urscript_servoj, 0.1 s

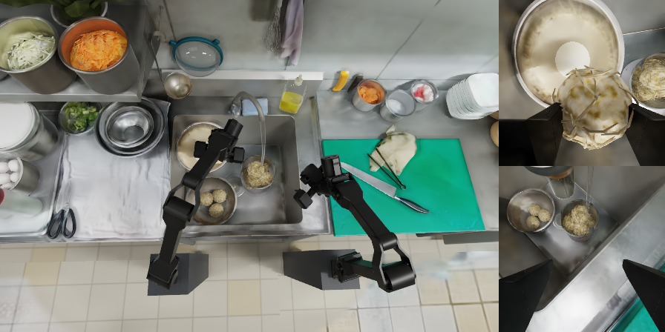R joints 14 85 51 -32 -14 -28, 309 -188 384, 32 33 -89, 71 -70 -1, 86. L joints -26 132 104 -55 -15 -19, 440 142 326, 21 17 -96, -9 -98 -19, 52. Camera 57 77 1403, 30 -6 -95, -2 -100 5
servoj([0.2481, 1.4921, 0.8907, -0.5522, -0.2485, -0.4872]) # right
rq_move(1) # right
servoj([-0.4561, 2.3091, 1.8233, -0.9673, -0.2535, -0.3338]) # left
rq_move(100) # left

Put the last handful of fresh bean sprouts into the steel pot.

rq_move(0) # right
servoj([-0.5847, 2.3259, 1.8332, -0.9119, -0.2507, -0.2257]) # left
rq_move(105) # left
